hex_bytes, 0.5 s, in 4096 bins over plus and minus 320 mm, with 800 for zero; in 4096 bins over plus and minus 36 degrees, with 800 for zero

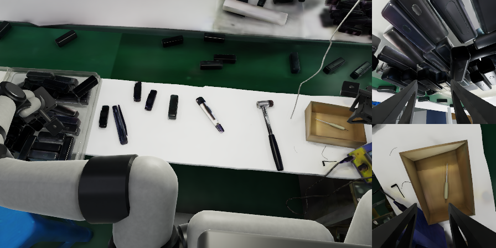R 534 723 392, -18 98 10, 42 -1 91, 44. L -483 743 424, -31 90 30, -71 0 -71, 47. Camera 878, 0 90 45, 100 0 0

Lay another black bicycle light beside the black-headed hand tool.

8008008008008008007F374A9478D074976468C756
